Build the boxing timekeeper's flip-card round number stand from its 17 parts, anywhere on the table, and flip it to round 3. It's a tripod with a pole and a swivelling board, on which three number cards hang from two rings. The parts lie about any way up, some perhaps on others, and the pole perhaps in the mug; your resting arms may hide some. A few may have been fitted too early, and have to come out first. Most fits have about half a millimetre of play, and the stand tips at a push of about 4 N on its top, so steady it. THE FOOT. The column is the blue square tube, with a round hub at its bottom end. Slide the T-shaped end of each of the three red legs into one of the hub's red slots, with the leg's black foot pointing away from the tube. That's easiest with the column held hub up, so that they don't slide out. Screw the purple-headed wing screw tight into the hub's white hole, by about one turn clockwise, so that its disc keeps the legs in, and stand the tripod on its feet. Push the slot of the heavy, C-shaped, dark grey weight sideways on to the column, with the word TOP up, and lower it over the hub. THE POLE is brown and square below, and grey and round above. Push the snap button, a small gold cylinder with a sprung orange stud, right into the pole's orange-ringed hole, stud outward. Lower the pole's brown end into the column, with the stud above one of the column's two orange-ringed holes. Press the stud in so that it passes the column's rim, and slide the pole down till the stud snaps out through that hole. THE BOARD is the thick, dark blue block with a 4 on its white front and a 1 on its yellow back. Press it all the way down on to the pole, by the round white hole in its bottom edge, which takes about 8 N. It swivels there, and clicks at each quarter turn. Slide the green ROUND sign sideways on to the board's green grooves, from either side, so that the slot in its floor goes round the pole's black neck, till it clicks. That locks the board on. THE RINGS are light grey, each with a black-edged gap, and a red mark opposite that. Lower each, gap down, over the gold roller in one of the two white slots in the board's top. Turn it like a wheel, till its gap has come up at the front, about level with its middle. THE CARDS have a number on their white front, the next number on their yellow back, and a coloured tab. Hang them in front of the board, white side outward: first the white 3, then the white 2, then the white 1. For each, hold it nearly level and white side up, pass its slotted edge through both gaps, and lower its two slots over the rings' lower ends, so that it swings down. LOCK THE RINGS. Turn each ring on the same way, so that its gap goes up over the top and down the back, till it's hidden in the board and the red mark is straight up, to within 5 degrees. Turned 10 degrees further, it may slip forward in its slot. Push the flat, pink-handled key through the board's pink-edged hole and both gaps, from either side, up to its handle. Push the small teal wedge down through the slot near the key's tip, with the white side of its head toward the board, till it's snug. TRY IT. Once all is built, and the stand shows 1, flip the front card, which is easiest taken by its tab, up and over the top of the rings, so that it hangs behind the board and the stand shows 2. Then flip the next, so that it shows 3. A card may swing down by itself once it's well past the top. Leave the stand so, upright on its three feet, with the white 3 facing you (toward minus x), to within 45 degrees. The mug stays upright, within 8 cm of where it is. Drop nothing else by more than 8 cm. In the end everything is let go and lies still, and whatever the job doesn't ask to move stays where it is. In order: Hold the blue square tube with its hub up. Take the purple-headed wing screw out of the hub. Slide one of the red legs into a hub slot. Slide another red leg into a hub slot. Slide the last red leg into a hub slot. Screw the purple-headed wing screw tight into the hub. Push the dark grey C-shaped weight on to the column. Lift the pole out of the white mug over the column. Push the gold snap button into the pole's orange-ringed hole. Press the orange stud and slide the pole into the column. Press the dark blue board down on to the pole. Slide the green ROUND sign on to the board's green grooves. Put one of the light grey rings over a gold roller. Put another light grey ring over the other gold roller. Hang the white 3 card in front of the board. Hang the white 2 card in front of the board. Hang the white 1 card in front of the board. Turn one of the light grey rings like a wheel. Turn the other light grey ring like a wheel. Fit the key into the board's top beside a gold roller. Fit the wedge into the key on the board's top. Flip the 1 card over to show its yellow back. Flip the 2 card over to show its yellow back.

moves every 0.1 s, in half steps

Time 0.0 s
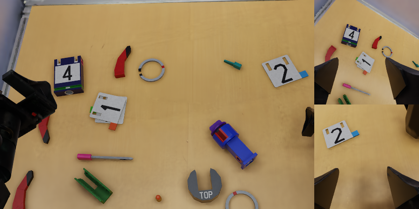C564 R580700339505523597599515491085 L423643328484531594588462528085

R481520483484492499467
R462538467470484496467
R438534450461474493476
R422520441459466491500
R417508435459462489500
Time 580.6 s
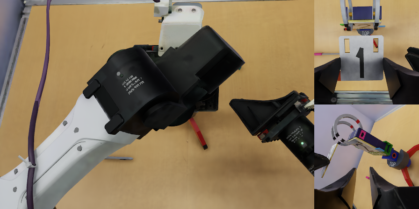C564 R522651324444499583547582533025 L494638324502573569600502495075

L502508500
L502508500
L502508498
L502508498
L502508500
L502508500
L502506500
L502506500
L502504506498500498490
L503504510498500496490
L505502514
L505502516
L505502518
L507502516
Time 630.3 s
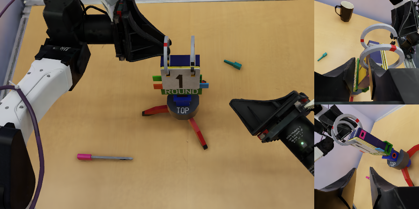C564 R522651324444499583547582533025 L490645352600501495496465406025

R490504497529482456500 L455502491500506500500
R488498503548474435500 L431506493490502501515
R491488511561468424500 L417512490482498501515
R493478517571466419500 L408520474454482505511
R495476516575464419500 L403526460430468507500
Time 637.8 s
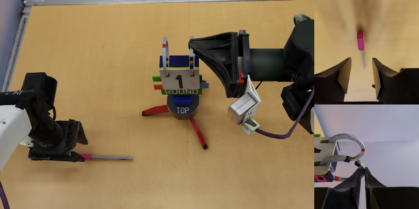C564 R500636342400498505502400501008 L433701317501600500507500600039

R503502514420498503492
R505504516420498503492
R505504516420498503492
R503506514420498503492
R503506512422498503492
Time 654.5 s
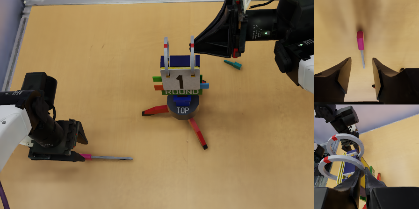C564 R501646352400500504504538592008 L433701317501600500507500600039

R500502498484500499492
R500502500488500499492
R500500500490500499492
R500500500492500499492
R500500500492500501492
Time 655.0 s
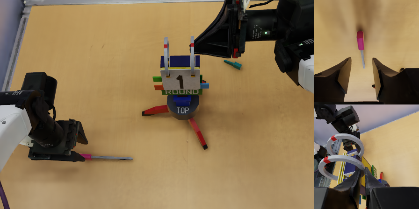C564 R501646351400501504504542591008 L433701317501600500507500600039

hold
hold
hold
hold
hold
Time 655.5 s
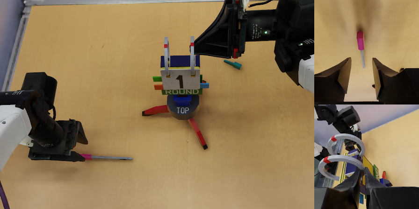C564 R501646351400501504504546589008 L433701317501600500507500600039

R500498504504500500518
R498498504506500500518
R498498504506500500517
hold
hold
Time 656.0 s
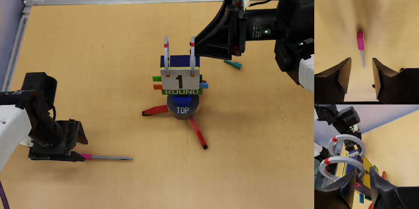C564 R501646351400501504504545589025 L433701317501600500507500600039

hold
hold
R500506500
R500506500
R500506500
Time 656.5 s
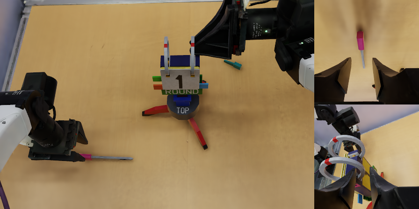C564 R501645352400501504504542591025 L433701317501600500507500600039

R500506500
R500506500
R500504500
R500504500
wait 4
R520502495498496500500 L498520504498498506494
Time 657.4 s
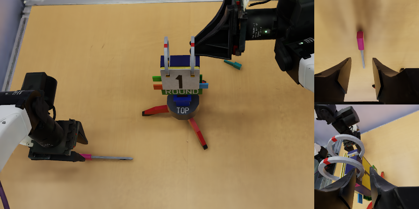C564 R501646352400501504504543590025 L433701317501600500507500600039

R541502489 L497540510499496510494
R566506492488498499514 L495552508499496508495
R580512491480502499514 L496556504500498506500
R584520494448516498511 L496552494498498504500
R582528496420526495500 L497546490498498504500
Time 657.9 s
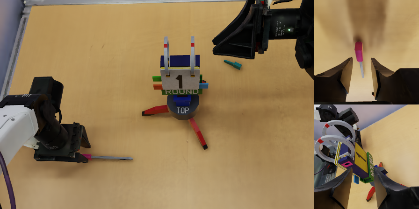C564 R514651355400503509509555583039 L432708318499600498506502600034

R568526499404536497500 L495534492
R556522502397542495500 L495524492
R542524505397546495500 L496514496
R537528508395548495500 L496512496
R533528512397552495500 L498512494
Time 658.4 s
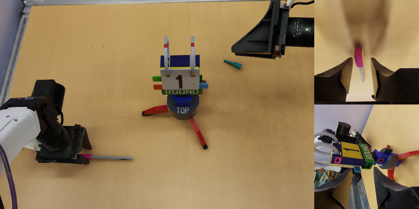C564 R524660358406519527527591532039 L432711318499600499506501600034

R535524516401554495500 L497512492
R534522522403558495500 L497510492
R532522524405560494500 L498506496
R528530524405562492500
R524542524405564490500
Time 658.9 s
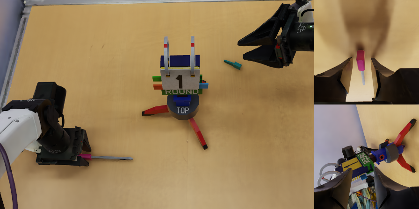C564 R530666362419543539531589468039 L432712317497600498505502600034

R524554524403568489500
R526566524403570487500
R526574522403574485500
R525574518405574482500
R521576515408576480500
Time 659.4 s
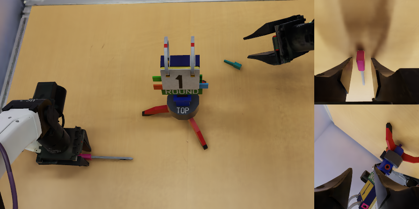C564 R535676368440571538514556418039 L432712317497600498505502600034

R519578513410578476500
R517586513416578472500
R515588517422578469500
R507592520438564472500
R499594522452552477500
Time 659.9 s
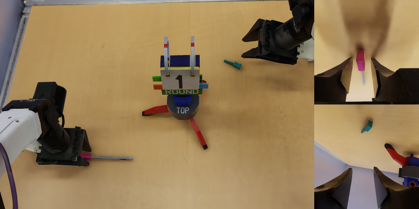C564 R536691375464590523483517403039 L432712317497600498505502600034

R495582508469532484500
R492566501481518491500
R493534492492508495500
R496512494496506496500
R498510494
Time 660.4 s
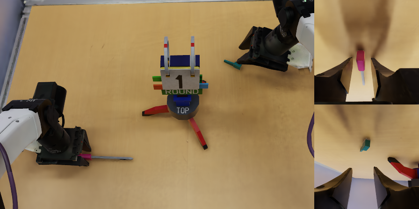C564 R535700377470594517475509404039 L432712317497600498505502600034

R495508492
R495508492
R495506492
R495506492
R496500496
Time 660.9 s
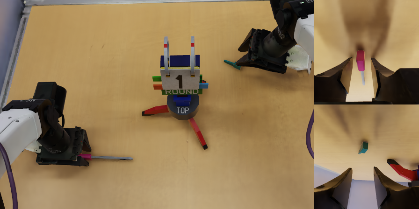C564 R534702376471594516474508404039 L432712317497600498505502600034

hold
R502494502
R502494502
R502492502
R502494502
R502494502
R502494500
R502494500
R500494500
R500494500 L500500500500500500465
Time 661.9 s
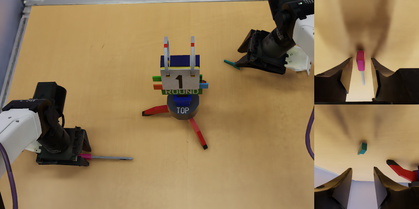C564 R534702376471595516473508404039 L432712317497600498505502600028

R500494500 L502500500500500500465
R500494500 L502500500500500500478
R500494500 L500500500500500500489
R500494500 L500500500500500500489
R500494500 L500500500500500500489
R500494500
R498494500
R500494500
R500494500
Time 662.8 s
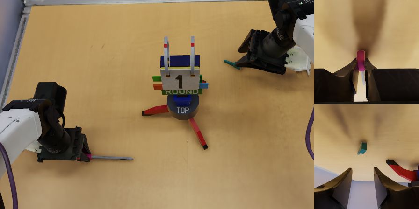C564 R534702376471595516473508404039 L432712317497600498506502600011

R500496502
hold
hold
hold
L499478490494500500490
L499458480490500501490
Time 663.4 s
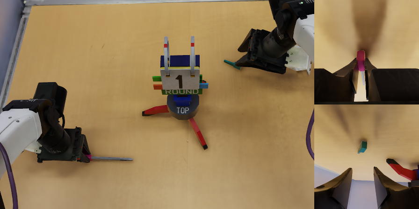C564 R534701376471594516473508404039 L432712316497600496506504600011

L498426498504500500490
L496400524522500499490
L498366562558504498490
L500342590588508496490
L505334602608512495490
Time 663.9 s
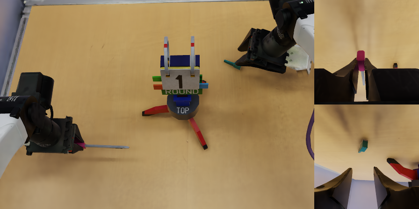C564 R534701376471594517473509404039 L432693321498598518507483598011

L508330612620514494490
R500506498 L511344609622514494490
R500506498 L513356601620514492490
R500506498 L514364593616512492490
R500506498 L514356589616510490490
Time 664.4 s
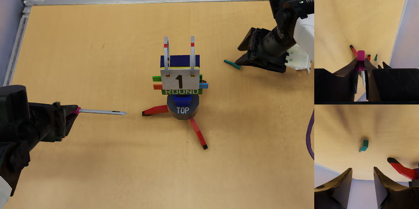C564 R534700376471594517473509404039 L435672333505569572510428569012

R500506498 L516356581612510490490
R500506498 L519354573610508491490
R500506498 L522358563603506489490
R502506498 L524360553600504489490
R502506498 L529368544589502488490
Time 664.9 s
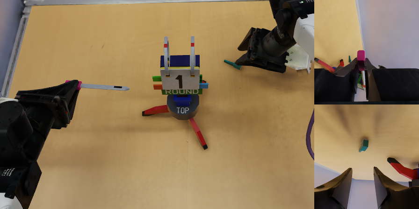C564 R534700376471594517473509404039 L438662343510530595507405529012

R502506498 L535382538581502488490
R500506498 L546408529563500490490
R500504498 L552428521549496491490
R500506498 L555438508538500491490
R500504498 L552448498528502492490
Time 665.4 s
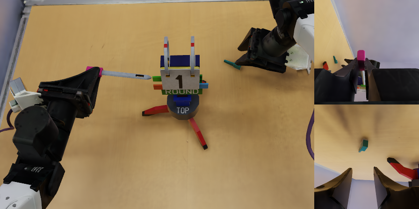C564 R534700376471594517473509404039 L450658348516511598506401510012

R500504498 L524452498522498493490
R500504498 L510454497520498493490
R500504498 L496456500520496495490
R500504498 L494456502520496495490
R500504498 L496456500520496495490
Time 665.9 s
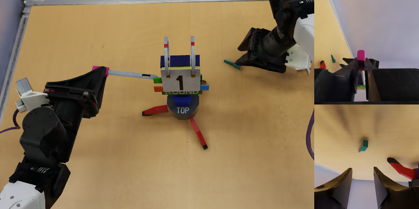C564 R534700376471594517473509404039 L453657347516510598505401509012

R500504498 L496456500520498495490
R500504498 L498460500518498495490
R502504498 L498468498514500495490
R502504500 L500476498510500497490
R500504498 L500484498506500498490
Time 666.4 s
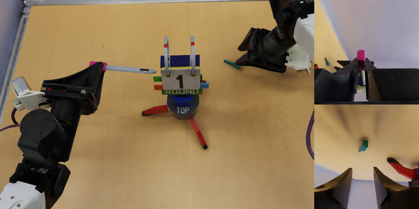C564 R534700376471594517473509404039 L453653348515503599504400502012

R500504498 L500490498
R500504498 L500494498
hold
hold
hold
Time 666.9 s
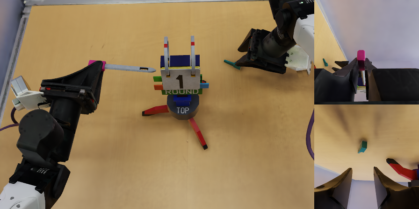C564 R534701376471594516473508404039 L452652348515501599503400501012

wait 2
L500504500
L500504500
L496504502498486496490
L490506503498474494490
L496506500498476494490
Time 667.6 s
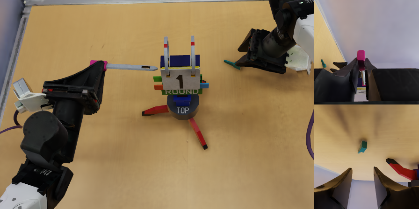C564 R534701376471594516473508404039 L454652347511501599501400501012

L494506500498480496490
L496508500498486496490
L502508500498492498490
L504508500
L500508502
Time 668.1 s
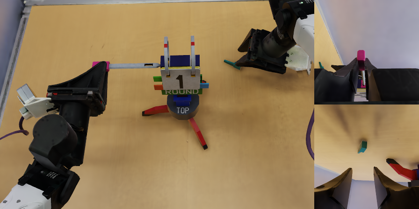C564 R534701376471594516473508404039 L455652346505501600499400501012

L498508502
L498508502
L500508502
L500508502
L500508502
L500508502
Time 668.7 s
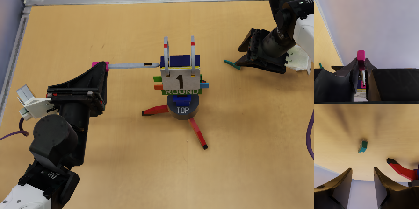C564 R534701376471594516473508404039 L454652346504501600499400501012

L500506502
L500504502
hold
hold
hold
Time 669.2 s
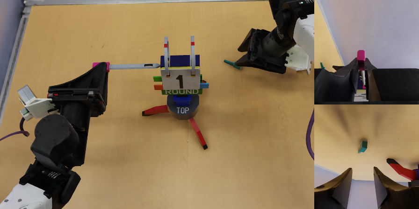C564 R534701376471594516473508404039 L454653347504502600500400502012

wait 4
L504500502498502498490
L508498501
L512498503
L514496503
L518496503
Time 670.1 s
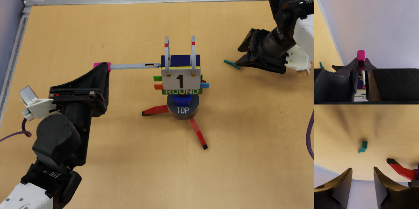C564 R534701376471594516473508404039 L455653347504503600498400503012

L520494501
L522492501
L520488501
L520486501502506500490
L520486501502508500490
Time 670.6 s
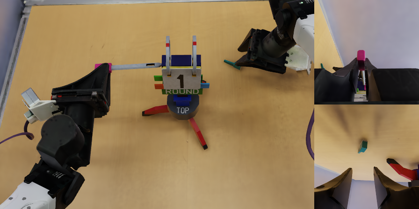C564 R534701376471594516473508404039 L455654347501503600498400503012

L520486501502508500490
L520486501502508500490
L520486501502508500490
L520486501502508500490
L518486501502508500490
L516488499502506500490
L512490499502506500490
L510490497
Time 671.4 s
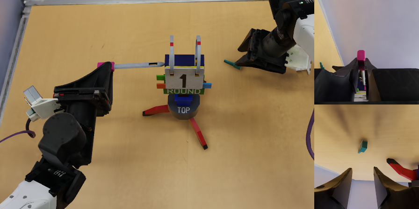C564 R534701376471594516473508404039 L457654347502504600498400504012

L508492497
L508492497
L506492498
L506492498
L504494498
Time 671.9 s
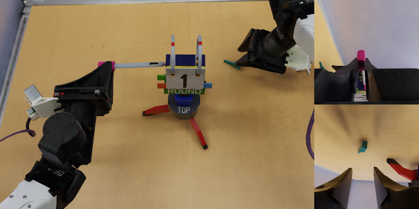C564 R534701376471594516473508404039 L457653347503503600499400503012

L504496498
L502496498
L502496498
L502496498
hold
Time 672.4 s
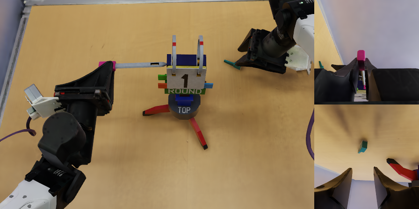C564 R534701376471594516473508404039 L458653347504503600498400503012

hold
hold
hold
L492498501
L486500501500496500490
L486502501
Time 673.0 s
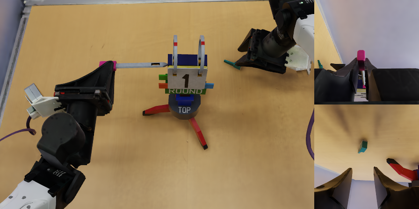C564 R534701376471594516473508404039 L458652347506502600498400502012

L480504503
L474508504498492502490
L466504504500490500490
L462506505500488500490
L462504505500490500490
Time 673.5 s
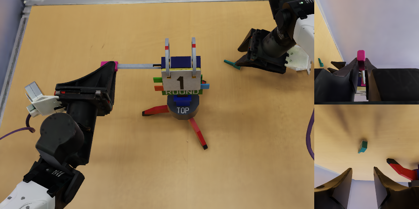C564 R534701376471594516473508404039 L459652346509502600500400502012

L458504503500488500490
L460504503498488498490
L460506503498486498490
L460506505498484498490
L460506507500484496490
